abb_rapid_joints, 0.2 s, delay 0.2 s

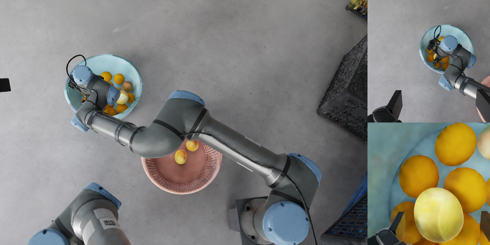R joints -36 -178 -32 -52 89 -1, 641 323 95, 9 10 -99, 81 -59 2, 88. L joints -46 -54 -110 -84 71 40, 377 380 777, 48 0 -88, -1 -100 -1, 88. Camera 71 -5 1323, 31 -8 -95, -11 -99 5
T_ROB_R: MoveAbsJ [-36.0,-177.5,-32.4,-52.4,89.2,-0.9], vmax, fine, tool0;
T_ROB_R: g_MoveTo 87.6;
T_ROB_L: MoveAbsJ [-46.1,-54.1,-109.7,-84.4,70.5,40.3], vmax, fine, tool0;
T_ROB_L: g_MoveTo 87.6;

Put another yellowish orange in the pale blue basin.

T_ROB_R: MoveAbsJ [-36.0,-166.6,-43.5,-52.2,89.2,-0.9], vmax, fine, tool0;
